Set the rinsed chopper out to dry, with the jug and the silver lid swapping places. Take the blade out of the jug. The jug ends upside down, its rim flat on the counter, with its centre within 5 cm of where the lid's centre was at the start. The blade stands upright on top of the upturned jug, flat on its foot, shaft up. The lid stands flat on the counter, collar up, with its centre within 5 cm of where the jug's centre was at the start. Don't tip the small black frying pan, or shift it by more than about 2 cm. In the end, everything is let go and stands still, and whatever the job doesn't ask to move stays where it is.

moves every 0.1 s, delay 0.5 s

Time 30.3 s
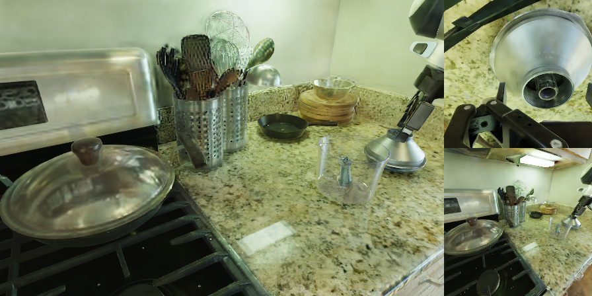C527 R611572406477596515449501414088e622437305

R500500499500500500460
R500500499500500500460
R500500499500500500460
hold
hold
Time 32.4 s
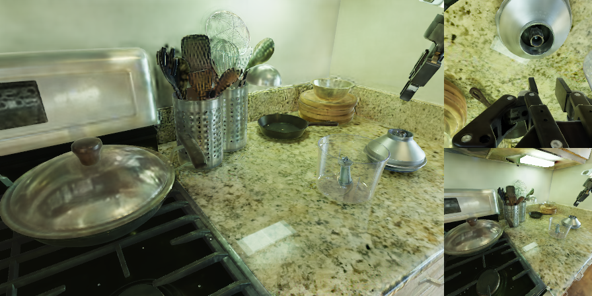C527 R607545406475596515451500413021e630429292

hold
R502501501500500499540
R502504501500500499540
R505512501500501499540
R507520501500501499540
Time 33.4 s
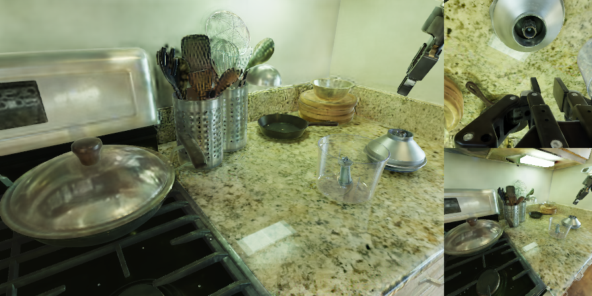C527 R606544405475596514451499413027e631429290

R508540503501501498517
R505536503501501499508
R504533503
R503527504
R503522504
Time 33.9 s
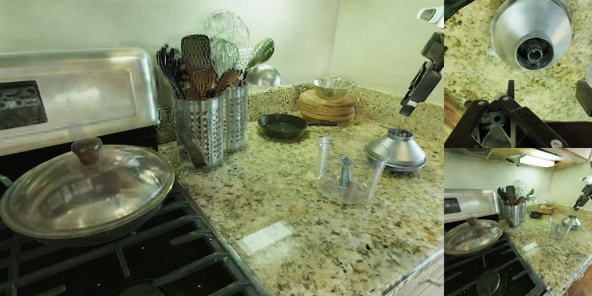C527 R609557405475596513449499414075e627431296

R502514505
R501509506
R501505506
R501503506
R501502506
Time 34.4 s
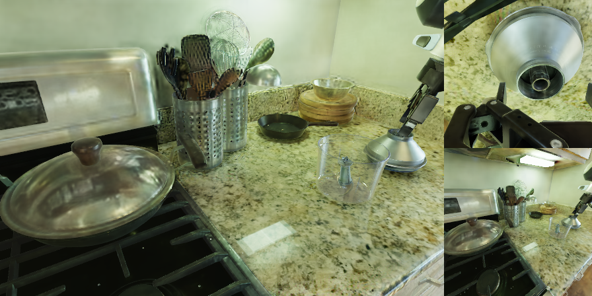C527 R611569404476596513449499414087e624435303

R501501506
R501501506
R501502505
R500502504
R500501503
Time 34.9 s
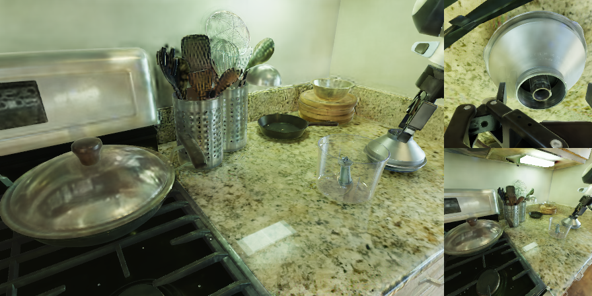C527 R611572404476596513449499414087e623436305

hold
hold
hold
hold
hold
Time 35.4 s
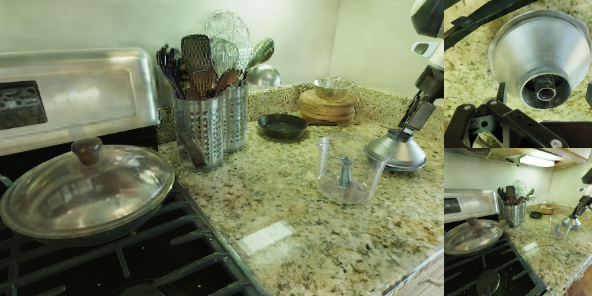C527 R611572405476596514448500414087e623436305

R500500498500500500493
R499501498500500500493
R499501498500500500460
R499501498500500500460
R500501498500500500460
R501501498500500499460
R501499497500500499460
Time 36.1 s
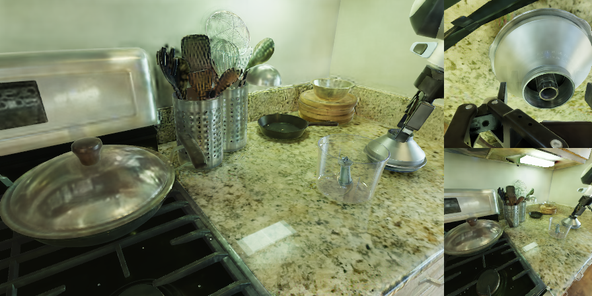C527 R611572406477596514448500414083e622437306

R501500496500500499460
R501500496500500499460
R501500496500500499460
R501500496
R501500496
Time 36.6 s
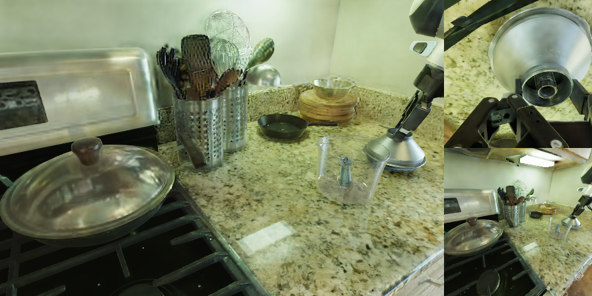C527 R611572406476596515448500414056e622437306

R501500496
R501500496
R501500496
R501500496
R501500496
R501500496
R501500496
R501500497
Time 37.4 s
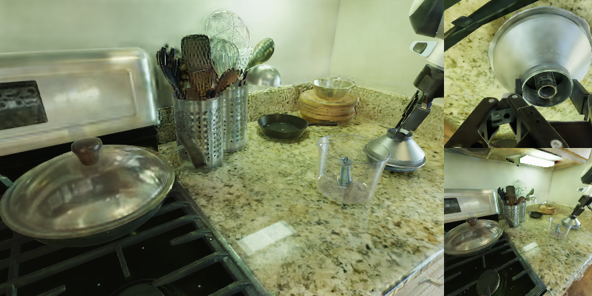C527 R611572406476596515448501414055e622437306

R500500498
hold
hold
hold
R500498499
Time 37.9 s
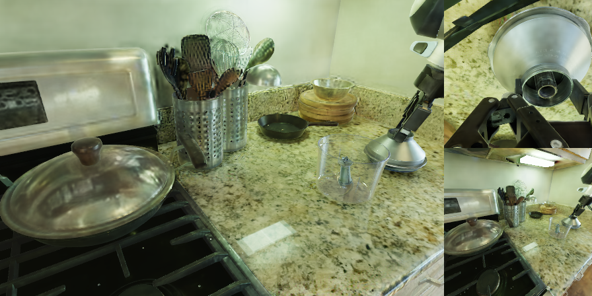C527 R611572406477596515449502414055e623436305

R500496499
R500490499
R499484500
R496474501
R493465503
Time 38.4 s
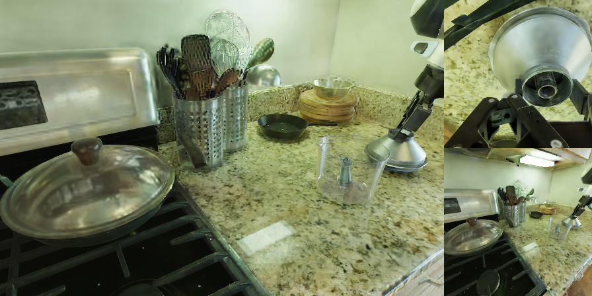C527 R611572405477596515448501414055e623436305

R482462508
R472463511500500503490
R457471518
R446479524
R438486530
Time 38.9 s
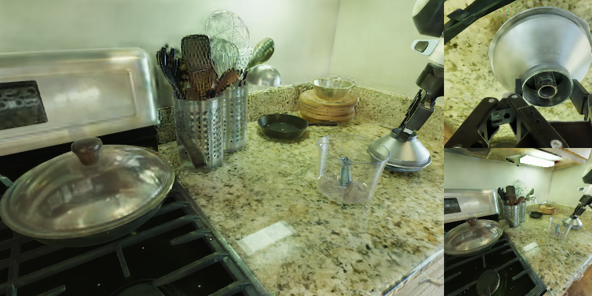C527 R612570405479597514448502414055e623435303

R434492534
R432497535500501501490
R432500534
R432500528500503500490
R431500523500505500490
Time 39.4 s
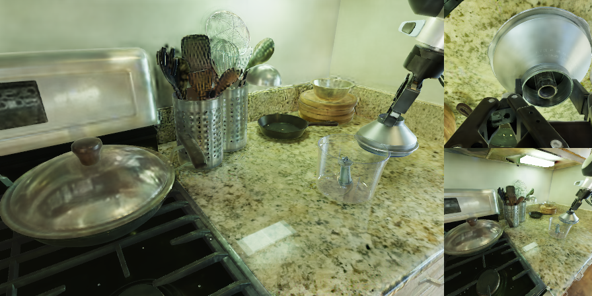C527 R600561406478596514448501414055e623434300

R431499514500506501490
R431499509500506501490
R433498501501504501490
R435498496501503501490
R439498489
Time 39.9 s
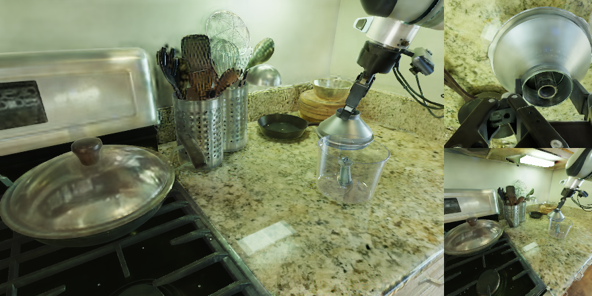C527 R577560412478596515447501415055e614438303

R443498484
R450498479
R455498474
R463501472
R470503471
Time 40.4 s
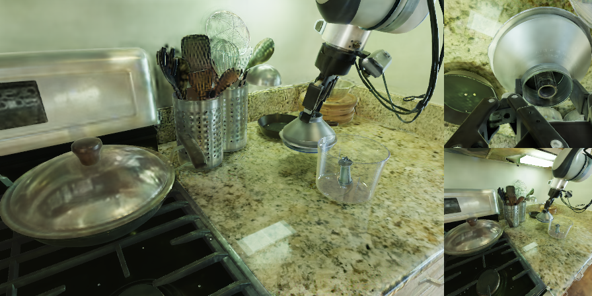C527 R553560408479597515442500418055e606440303

R478507477
R485509483
R491512492
R494514498
R495513503
